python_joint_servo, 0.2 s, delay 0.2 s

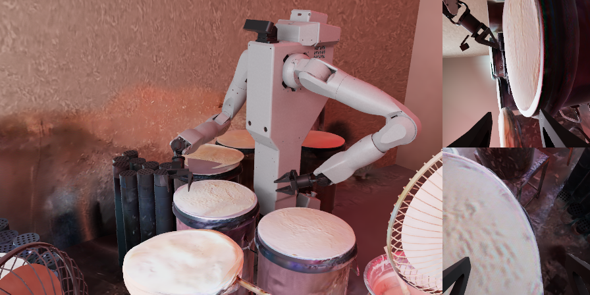R joints -5 -30 27 100 -3 -42 39, 525 -86 34, 35 58 -73, 83 -55 -5, 89. L joints -42 68 -44 -121 -61 26 -37, 152 172 52, 77 -59 -23, -19 13 -97, 44. Camera 1369 1487 888, -53 -77 -34, -82 57 0
right.servo_j([-0.094, -0.528, 0.477, 1.751, -0.059, -0.731, 0.688])
right.gripper.move(0.089)
left.servo_j([-0.740, 1.195, -0.767, -2.107, -1.059, 0.447, -0.642])
left.gripper.move(0.044)

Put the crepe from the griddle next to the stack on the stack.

right.servo_j([-0.093, -0.532, 0.477, 1.749, -0.055, -0.731, 0.687])
left.servo_j([-0.739, 1.193, -0.761, -2.104, -1.050, 0.443, -0.648])
left.gripper.move(0.043)
